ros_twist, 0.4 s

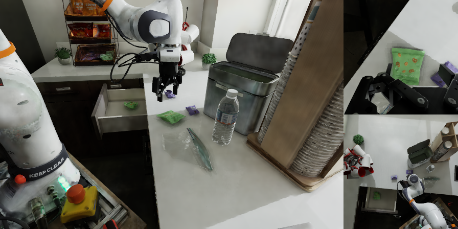R 442 -116 86, -1 1 -100, 100 -8 -1, 89. Camera -58 -498 411, 68 49 -54, 60 -80 2

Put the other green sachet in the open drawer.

twist: {linear: {x: -0.014, y: -0.042, z: -0.001}, angular: {x: 0.00, y: 0.01, z: -0.10}}
gripper: {position: 0.089}
